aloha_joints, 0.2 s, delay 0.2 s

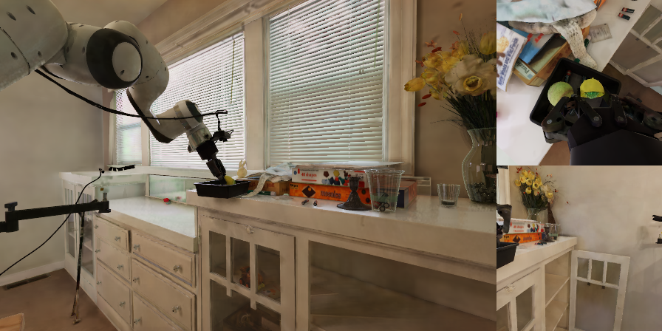R joints 22 43 19 -69 -46 110 -84, 702 341 56, 35 -33 -88, -69 -73 0, 57. Camera 199 -448 152, 62 79 -4, 79 -62 -1
[0.379, 0.753, 0.334, -1.197, -0.800, 1.924, -1.459, 0.64]

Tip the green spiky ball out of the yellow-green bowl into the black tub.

[0.550, 0.763, 0.182, -1.269, -1.098, 1.873, -1.205, 0.19]
